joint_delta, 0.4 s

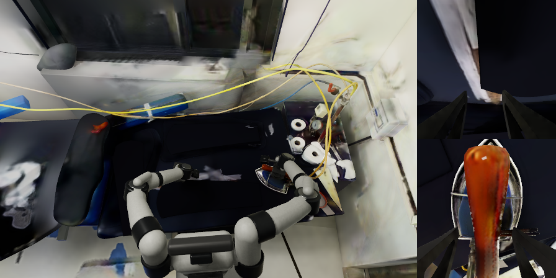R joints -59 59 -76 -73 15 24 -51, 420 -415 100, -1 1 -100, 90 -43 -2, 68. L joints -64 19 -93 -78 -2 53 -54, 446 146 64, 4 32 -95, -100 10 -1, 44. Camera -97 -33 1386, 51 -1 -86, -7 -100 -2

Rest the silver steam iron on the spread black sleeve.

R499497500503498502502444 L500487500521491490492501
